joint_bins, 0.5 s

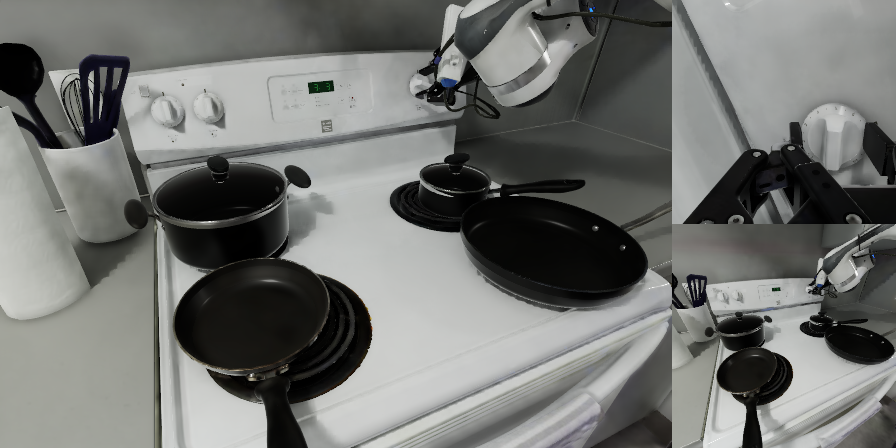R joints -25 37 37 -96 37 197 61, 860 -3 219, 89 8 -44, 43 -42 80, 51. Camera 195 597 404, 73 -41 -54, -49 -87 -1

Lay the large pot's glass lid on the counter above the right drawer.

113 94 141 91 120 115 110 191
